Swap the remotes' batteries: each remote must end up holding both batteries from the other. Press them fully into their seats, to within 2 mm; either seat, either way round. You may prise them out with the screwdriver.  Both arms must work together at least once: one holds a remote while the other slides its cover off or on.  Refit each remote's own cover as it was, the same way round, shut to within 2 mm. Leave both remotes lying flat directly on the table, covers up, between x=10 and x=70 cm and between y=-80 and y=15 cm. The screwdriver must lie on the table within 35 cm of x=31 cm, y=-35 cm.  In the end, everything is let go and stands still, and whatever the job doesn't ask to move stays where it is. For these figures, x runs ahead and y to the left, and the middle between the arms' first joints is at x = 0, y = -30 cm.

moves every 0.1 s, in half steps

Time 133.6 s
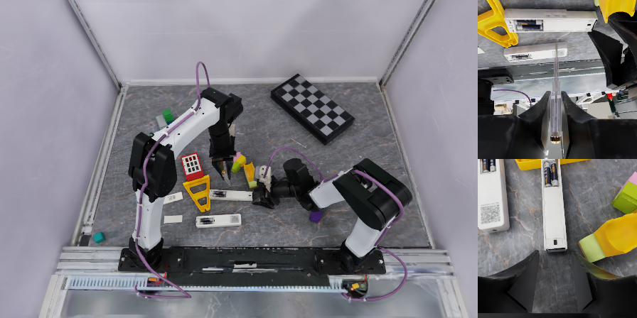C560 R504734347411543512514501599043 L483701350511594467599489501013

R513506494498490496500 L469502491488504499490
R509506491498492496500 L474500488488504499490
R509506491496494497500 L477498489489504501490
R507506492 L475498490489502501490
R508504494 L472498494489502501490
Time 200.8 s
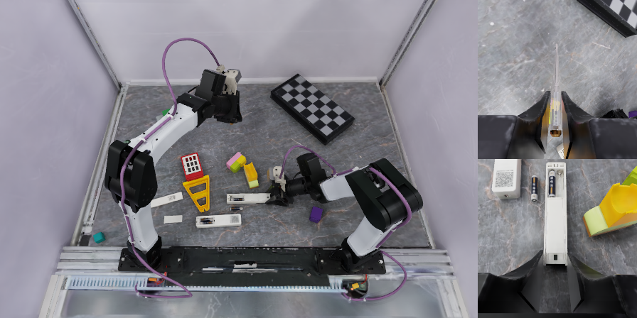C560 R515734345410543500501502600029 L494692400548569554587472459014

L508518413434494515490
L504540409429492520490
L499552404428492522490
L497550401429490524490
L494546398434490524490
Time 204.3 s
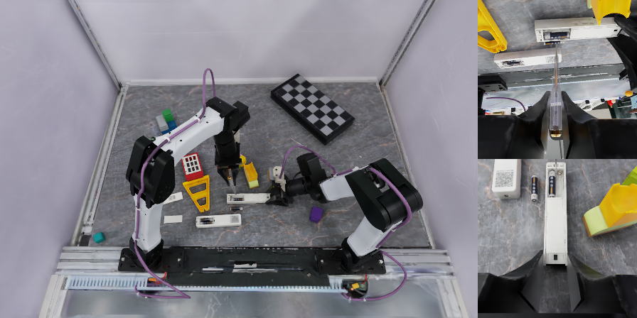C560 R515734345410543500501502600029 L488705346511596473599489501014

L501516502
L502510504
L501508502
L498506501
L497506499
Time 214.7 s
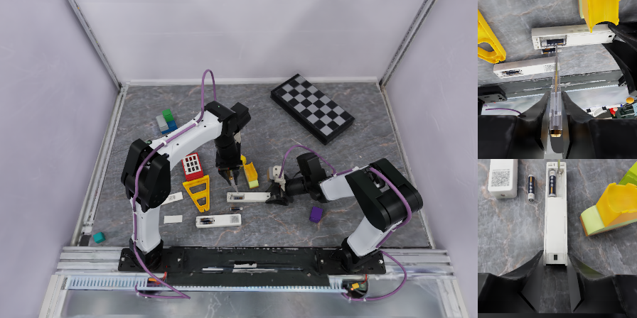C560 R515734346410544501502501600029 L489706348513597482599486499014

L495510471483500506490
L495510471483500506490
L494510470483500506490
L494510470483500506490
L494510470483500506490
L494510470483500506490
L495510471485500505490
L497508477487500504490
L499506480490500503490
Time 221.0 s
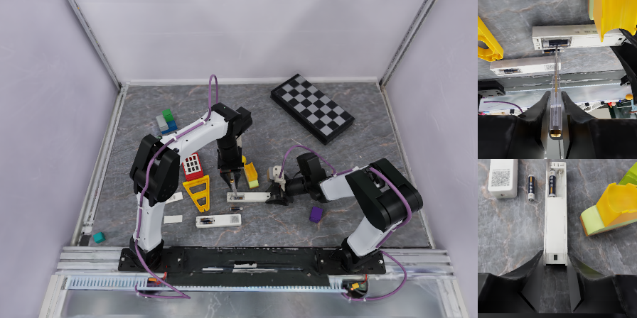C560 R515734346410544501501501600029 L489711346510595472600490502014

L488524499502494504490
L486524498499480507490
L488524499501494506490
L491522500503512505490
L494522501504532504490
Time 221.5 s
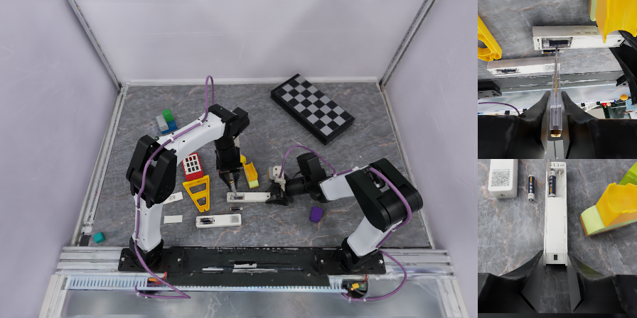C560 R515734346410544501501501600029 L489711346512595473599489505014

L495522503506544504490
L493520504505526506490
L490520503502504508490
L487520502501482511490
L486522503499470512490
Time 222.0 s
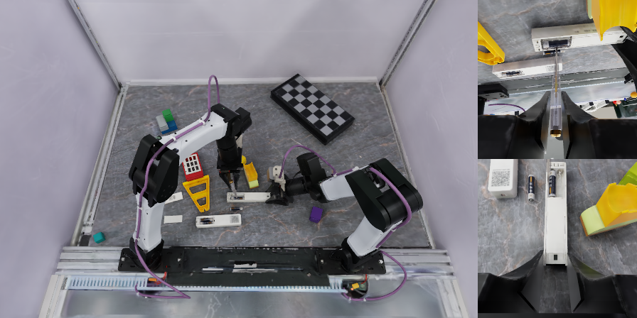C560 R515734346410544501501501600029 L489711346511595472599488499014

L489522501500486509490
L494520501501506506490
L494520501504514507490
L492518502504512507490
L491518504504510507490
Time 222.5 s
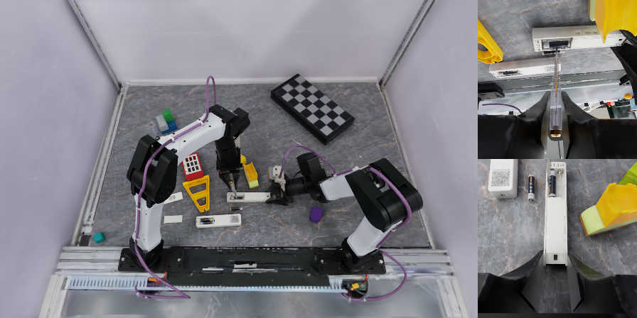C560 R515734346410544501501501600029 L489712346512595472599488502014

L490518503502508508490
L491518504502508508490
L490518503502508508490
L490518503502508508490
L491518504502508508490
L491518504502506508490
L491516504502506508490
L490516503502506508490
L490516503502506508490
L491518504502506508490
L491518504502506508490
L490516503502506508490
L493512495512506505490
L495508485522506505490
L495506476530504503490
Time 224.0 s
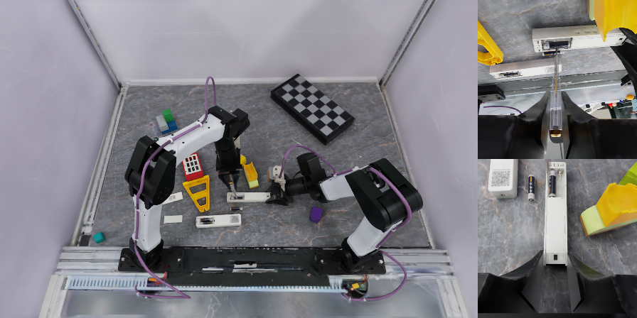C560 R515734346410544501501501600029 L489712345513596476599487500014

L496502470538504504490
L497502472536502505490
L497504472534500505490
L496504479522498505490
L497504481520498504490
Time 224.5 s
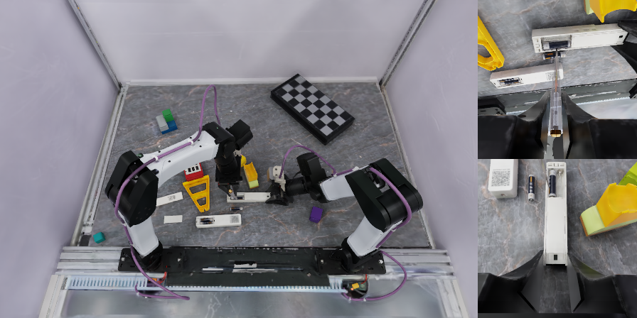C560 R515734346410544501501501600029 L489712341512599497599488496014

L497502481520498504490
L495502480520498504490
L496502479522498505490
L496502478524498504490
L495502480521498503490
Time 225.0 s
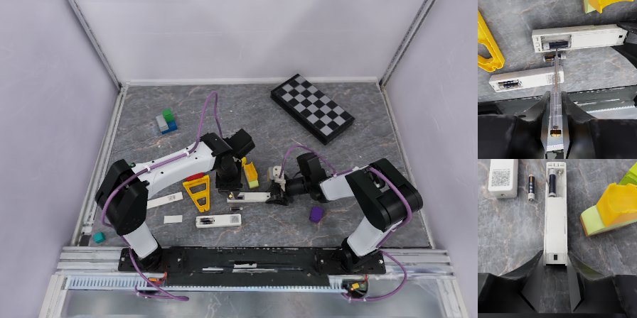C560 R515734346410544501501501600029 L489712338511599508599489495014

L495502485514498502490
L494498487
L494494487
L490494485
L489494483
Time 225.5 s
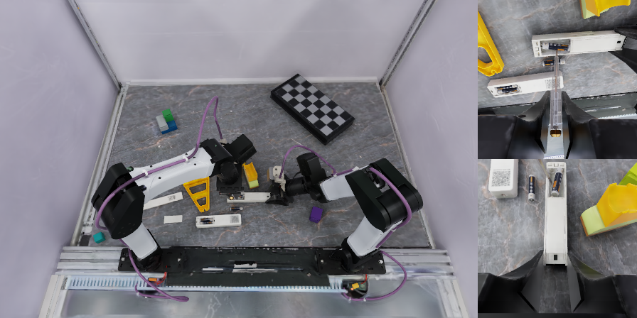C560 R515734346410544501501501600029 L489714338511598516599490495014

L489494483
L492494484
L493494486
L494494487
L496494491
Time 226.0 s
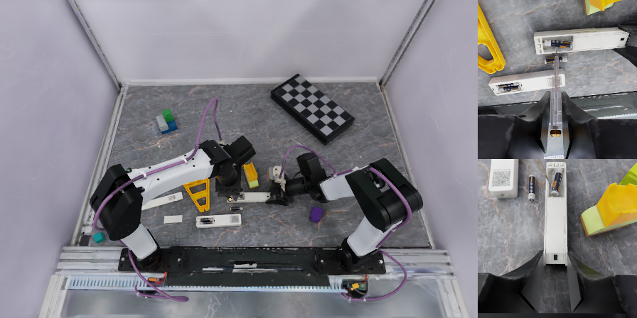C560 R515734346410544501501501600029 L488713337510598516599491495014

L499494494
L500496496
L503498496
L504498498
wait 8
L500490496
L496484493
L496468487
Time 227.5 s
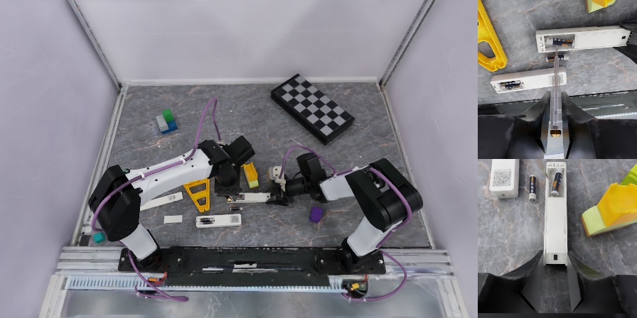C560 R515734346410543500501501600029 L488712336510598516599491495014

L494456483
R500500500498500501518 L495448480
R501500502500500500518 L496446479
R499498503501500502516 L500460491
R497496513 L502474499
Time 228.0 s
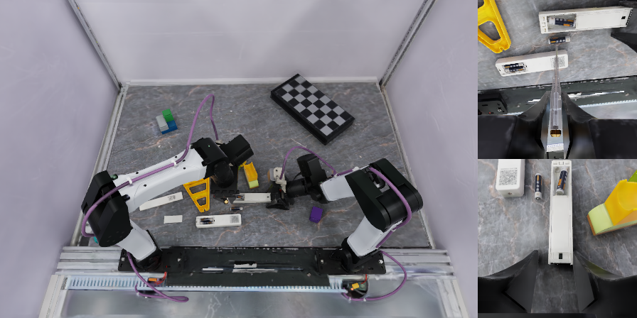C560 R515735344410543498500504600045 L486705332510599513599491494014

R504474513 L494468510491496500490
R511454513 L487454518478496500490
R515438513 L462458510470496497490
R514424520508502503500 L434482497464496500490
R502420530515498508500 L424508478466500504490
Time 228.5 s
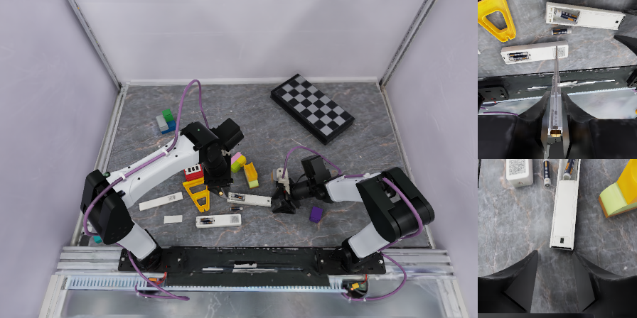C560 R521734339414550496504515599046 L481698334512599502599488500014

R487420542525496514500 L417510463464502504490
R476424555531494518500 L413506461465502502490
R470430557535494521500 L423502467470502499490
R448416544538492522500 L429510470472502498490
R428400531540492522500 L441518471475504499490
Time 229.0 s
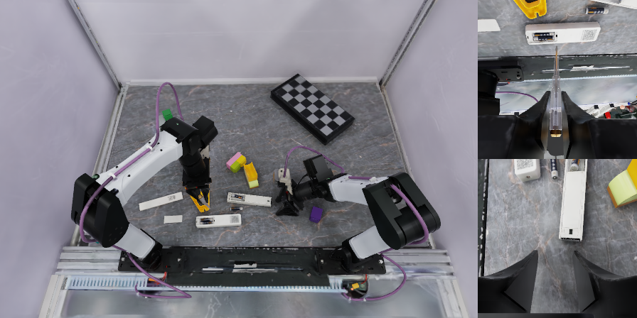C560 R522733336415553494505519598046 L467698329512598484599489506014

R428398531541494524500 L457520477481504498490
R411406520538492526500 L474526484487504500490
R405426516533496526500 L488532490495506498490
R407436515529496523500 L495532494
R396436507530494525500 L496526500
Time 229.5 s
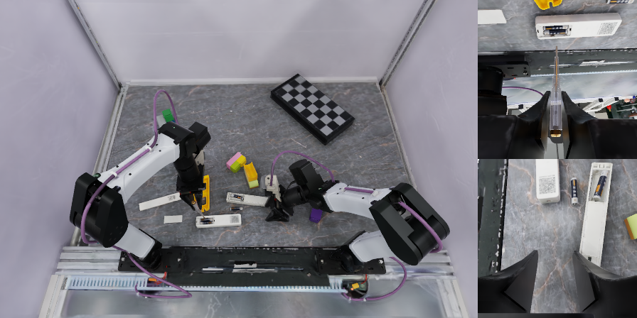C560 R513729330417554492500515599046 L463702326511597476599490506014

R394434511529496528500 L498514505
R394432515530496530500 L499510507
R395432514527496531500 L500508504
R399428521528498533500 L499508503
R399424521527498536500 L499508503
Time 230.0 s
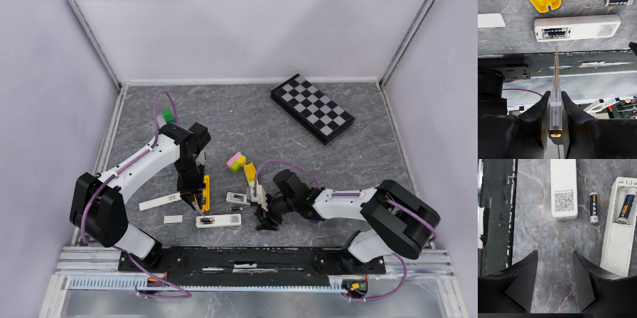C560 R505733323419558490498515599046 L463703326512597477599489505014

R400418523528498538500 L497508504
R406412531529498539500 L498506501
R411414537527498540500 L499502503
R418418541528496542500
R420422542526496543500
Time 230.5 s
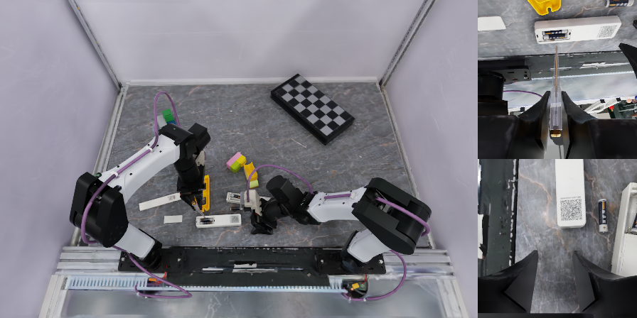C560 R501735322420559491499514599046 L463704326512597477599489504014

R421424539528494542500
R425428537525494541500
R429434533524494539500
R435434530522494536500
R439434526521494534500
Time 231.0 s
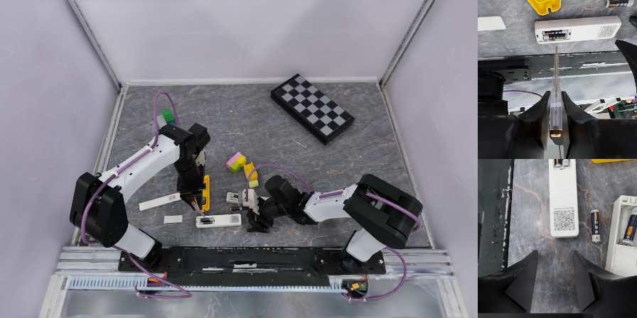C560 R498735323417556493499511599046 L463704326512597477599489504014

R445434523521494532500
R445434523520494530500
R446434522520494530500
R446434522518494531500
R449434523518494531500
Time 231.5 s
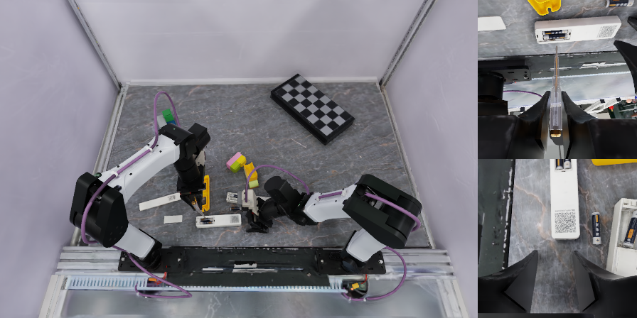C560 R497735323417555493498510600046 L463704326512597477599489504014

R450436525517494530500
R453440523516496528500
R461446520514496524500
R471460514512496519500
R484472508508498512500
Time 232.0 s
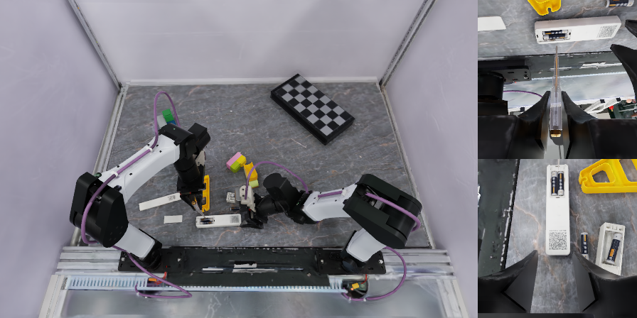C560 R492729326412547494496504600046 L463704326512597477599489504014

R490482507506498508500
R496488504504500504500
R499492503
R501496502
hold
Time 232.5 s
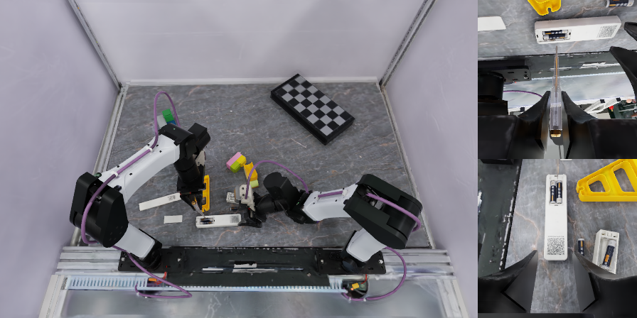C560 R491727326411545495495502600046 L463704326512597477599489504014

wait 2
R503504501
R503504501
R503504501
R503504501
R503504501
R503504501
R495516498
R488526499
R481534498
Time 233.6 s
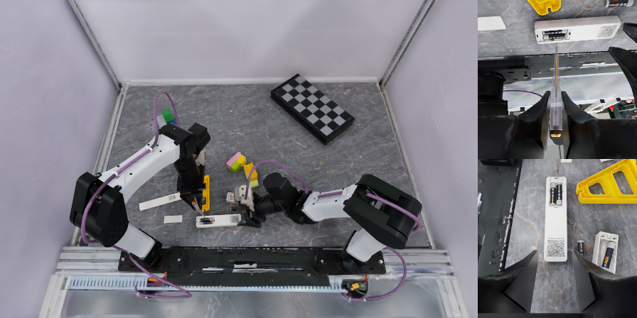C560 R490727326411545495495502600046 L463704327512597477599489504014

R482536500
R486530503
R487520506
R487518506
R490522503
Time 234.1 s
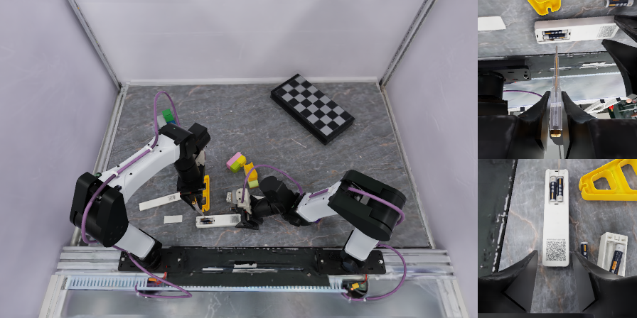C560 R489732326411545495495501600046 L463704327512597477599489504014

R492522502
R496516500
R498512501
R498510501
R499512498
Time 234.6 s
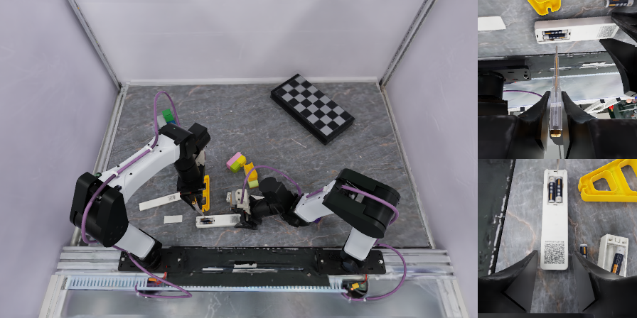C560 R488733326411545495495500600046 L463704327512597477599489504014

R501512497
R501514497
R501512497
R501510497
R502504499497498499479
